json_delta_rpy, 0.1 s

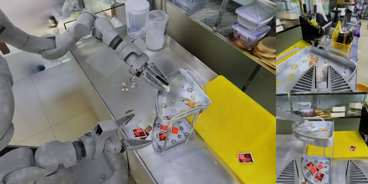R 330 -258 318, 92 0 -38, -2 -100 -3, 119. L 496 -175 388, 36 -82 -45, -91 -41 1, 28. Camera 126 -553 983, 34 53 -78, 84 -54 0

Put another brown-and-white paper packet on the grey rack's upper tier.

{"left": {"position": {"x": 4.8, "y": -12.8, "z": -14.2}, "rotation": {"roll": 1.8, "pitch": 0.8, "yaw": -0.2}, "grip": 0.20}}
